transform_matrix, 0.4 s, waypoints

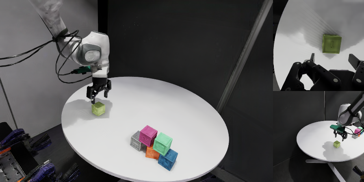R 549 34 93, 0 2 -100, 100 5 0, 88. Camera 105 -494 517, 74 50 -45, 60 -79 11
matrix: -0.051 0.999 -0.001 0.549 0.998 0.051 0.024 0.034 0.024 0.000 -1.000 0.093; gripper: 0.088

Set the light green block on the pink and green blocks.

matrix: -0.032 0.999 -0.003 0.556 0.999 0.032 -0.001 0.052 -0.001 -0.003 -1.000 0.079
